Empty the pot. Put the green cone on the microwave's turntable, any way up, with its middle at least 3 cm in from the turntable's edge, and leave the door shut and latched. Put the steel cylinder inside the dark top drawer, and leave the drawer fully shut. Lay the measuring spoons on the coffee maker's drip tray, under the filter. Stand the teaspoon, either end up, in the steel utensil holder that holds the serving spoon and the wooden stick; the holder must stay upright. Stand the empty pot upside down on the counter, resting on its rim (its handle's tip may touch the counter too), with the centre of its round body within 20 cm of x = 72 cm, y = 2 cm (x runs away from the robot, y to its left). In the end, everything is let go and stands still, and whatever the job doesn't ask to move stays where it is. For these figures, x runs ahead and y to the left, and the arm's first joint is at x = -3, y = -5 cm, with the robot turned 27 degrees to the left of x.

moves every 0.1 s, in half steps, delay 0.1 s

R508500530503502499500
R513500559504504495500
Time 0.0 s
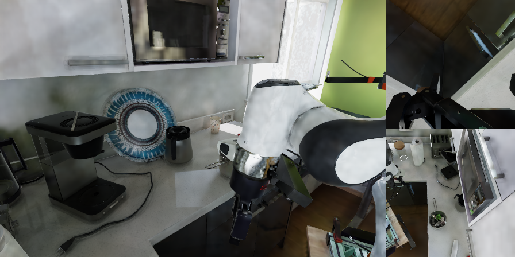C521 R525600338486599501478498403087e652512328

R520498586506504494500
R524498604507504492491
R528498607507502490492
R530496606507502490493
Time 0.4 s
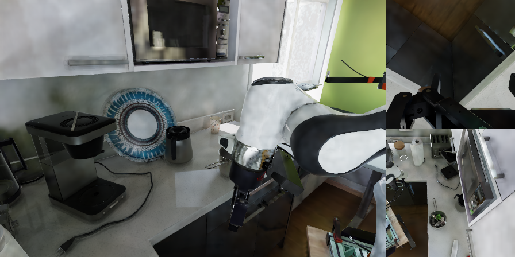C521 R528600351488599504473501404078e652512328

R529496603507502490500
R527494603507502490500
R525494602507502490500
R524494604508502488492
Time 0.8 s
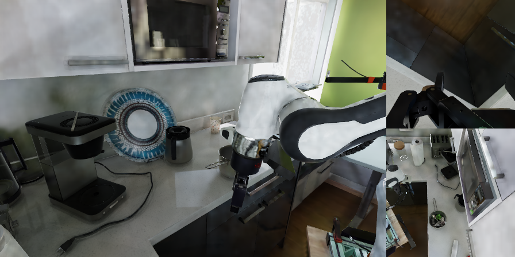C521 R532601366491599508471505405079e651511328

R522492603508502488492
R522492605508500488494
R520490605506500487500
R522490605506502487500
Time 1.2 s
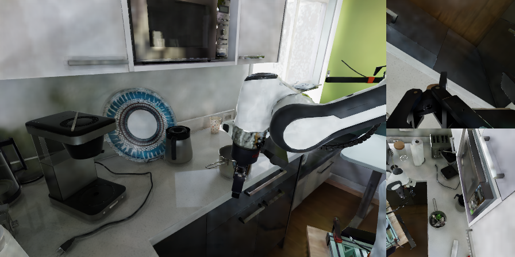C521 R535601380495599511468509406071e648511329

R522490605506502487500
R522492605506502487491
R520492605506502487491
R519492606506502487494
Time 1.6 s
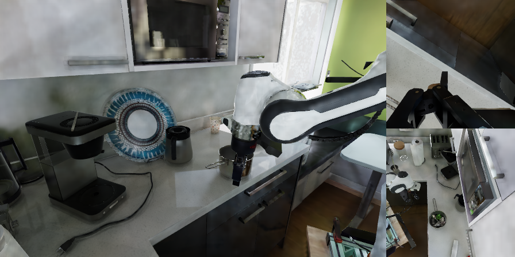C521 R539600394499599514466513407061e644510331

R521490607506502487500
R521490607506502487500
R521490607506502487500
R521490607506502487492
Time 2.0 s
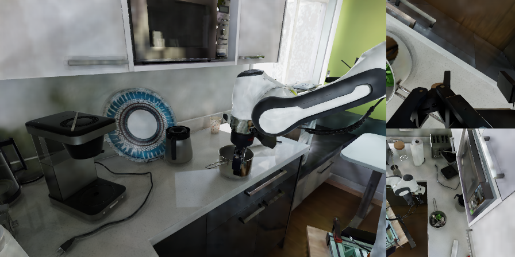C521 R542600409503598518464517408062e639509334

R521492609506502487492
R521492609506502487494
R521492609506502487496
R520492611506502487500
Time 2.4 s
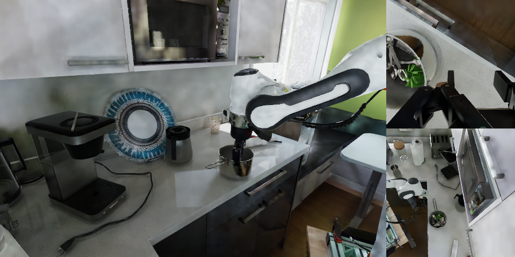C521 R545600423507598520462522410054e634509338

R520490611506502487500
R520490611506502487500
R520490611506502487500
R517492606506502487495
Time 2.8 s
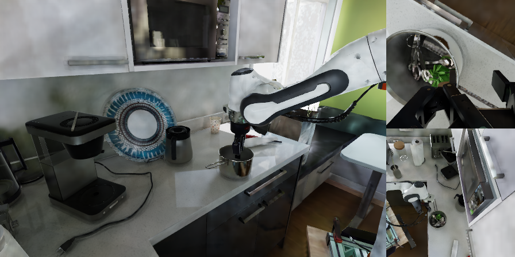C521 R549600438511597523460526412050e628509343

R512492583505502489500
R511492573505500489492
R510490564503500490500
R511490558503500490500
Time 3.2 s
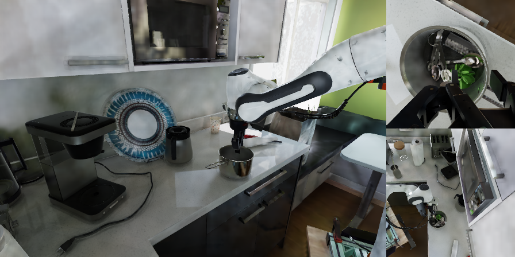C521 R550600448515596525459529413041e623510348

R511488554502500492500
R510490547502498492500
R510490541502498492500
R510490536502498492500
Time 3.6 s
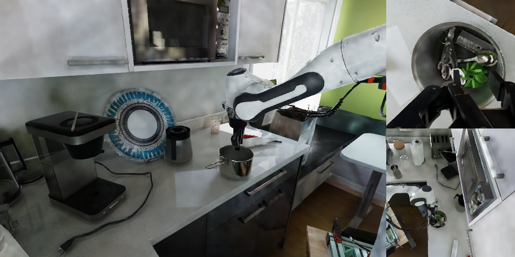C521 R551600453516595526459530414041e621510350

R508490534502498492500
R508490534502498492500
R508490534502498492500
R508490528502498494500
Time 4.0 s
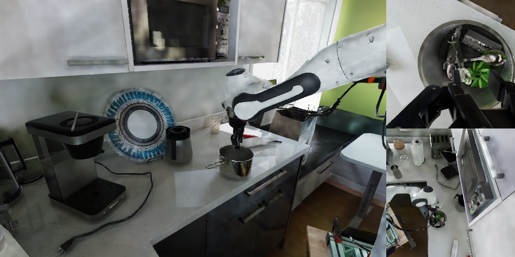C521 R552600456517595527459531414041e620511352

R508490521500498494500
R507490517
R506488514
R507488513
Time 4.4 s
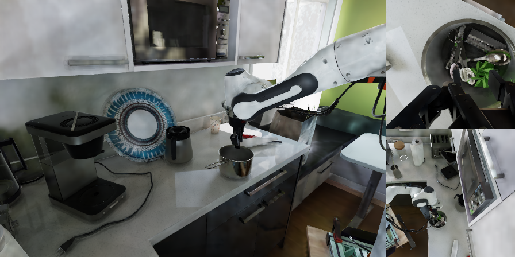C521 R552600457517595527459532415041e619511353

R507490513
R505492512
R503494509
R501498504
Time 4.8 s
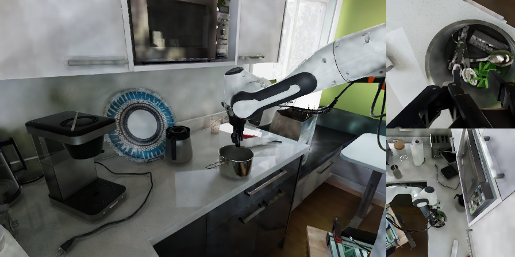C521 R553599459519594527460532414041e618511353

hold
hold
hold
hold
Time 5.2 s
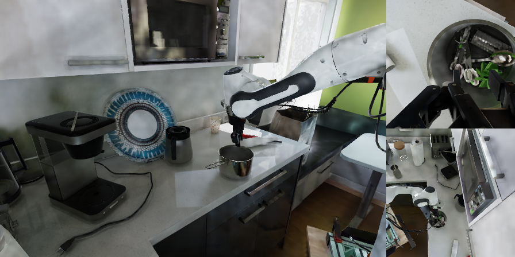C521 R553599459520594527461533414041e617512354

hold
R505528506
R508556515
R507560517
R507578523
R509586526503498503500
R506570521503498505500
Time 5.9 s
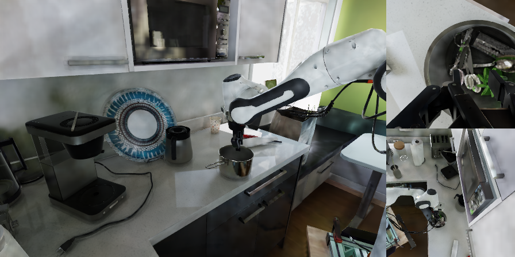C521 R554608462521594526461532414041e615513357

R510576522503498505500
R510578522503498505500
R509562518503498505500
R510562516
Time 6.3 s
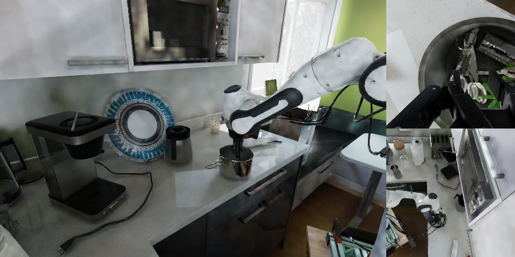C521 R556619465521594526461532414041e612515360

R508558515
R508554515503500505500
R505540510503500505500
R506536508503500505500
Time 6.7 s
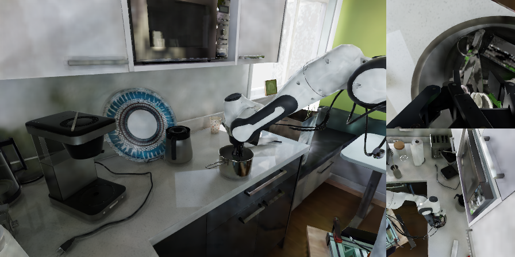C521 R557626467521594526462532413041e609516363

R504530508503500505500
R505528506505500506500
R505524506505500506500
R503524503503500505500
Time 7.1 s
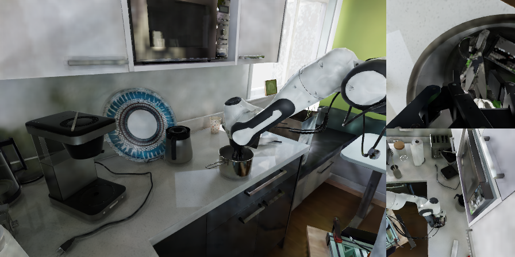C521 R558630469521594526462533413041e608517365

R503522503503500505500
R503524503503500505500
R503524505503500505500
R503520503503500505500
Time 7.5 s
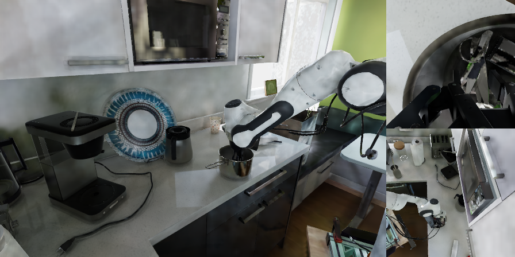C521 R558632469521594526462532413041e607518366

R504516501503500505500
R502510501503500505500
R500506500505500506500
R500504500505500506500
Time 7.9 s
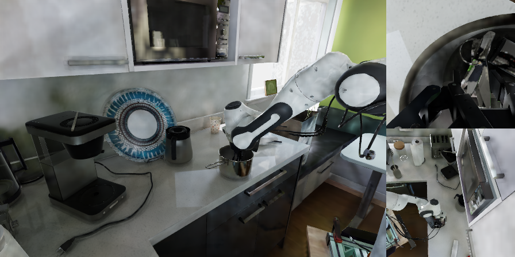C521 R558633470521594526462533413041e607518367

R501504498502500507500
R503504497
R504502495
R500498494
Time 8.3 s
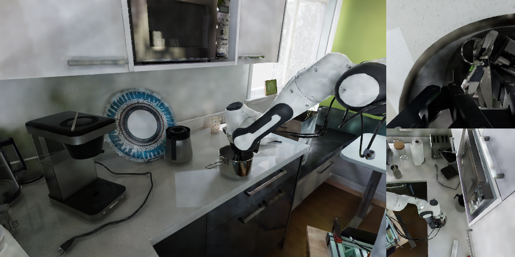C521 R559635470519594527462533413041e607518367

R498496493
R498494493
R498494493
R498496493
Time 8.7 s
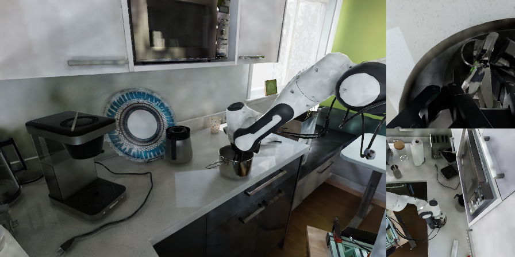C521 R559634470519594528462533414041e607518367

R497498495
R497502495
R497502497
R497502497
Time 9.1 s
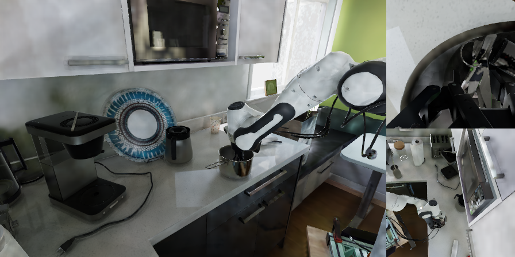C521 R559634470518594527462532414041e608518366

hold
hold
hold
hold
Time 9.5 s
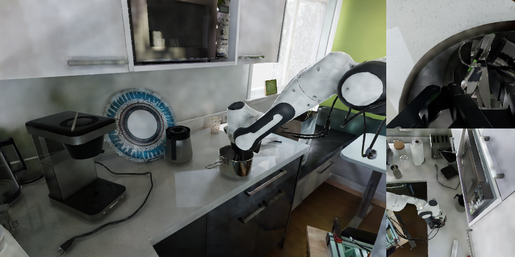C521 R559634469518595527461532414041e608518366

hold
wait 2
R502502501501502498460
R502502501501502498460
R502502501501502498461
